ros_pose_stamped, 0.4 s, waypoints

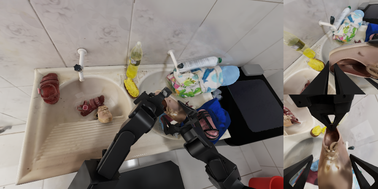R 460 -12 147, 94 22 -26, 34 -53 78, 99. L 526 60 173, 64 -57 -52, -74 -62 -24, 11. Camera 337 240 638, 39 -25 -89, -21 -96 18
right_pose: {position: {x: 0.4600, y: -0.0115, z: 0.1474}, orientation: {x: 0.663, y: 0.435, z: 0.572, w: 0.210}}
right_gripper: {position: 0.0992}
left_pose: {position: {x: 0.5261, y: 0.0598, z: 0.1733}, orientation: {x: 0.763, y: -0.419, z: 0.480, w: 0.109}}
left_gripper: {position: 0.0112}

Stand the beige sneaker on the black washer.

right_pose: {position: {x: 0.4615, y: -0.0139, z: 0.1512}, orientation: {x: 0.665, y: 0.427, z: 0.577, w: 0.205}}
right_gripper: {position: 0.0575}
left_pose: {position: {x: 0.5261, y: 0.0603, z: 0.1727}, orientation: {x: 0.762, y: -0.420, z: 0.481, w: 0.109}}
left_gripper: {position: 0.0000}
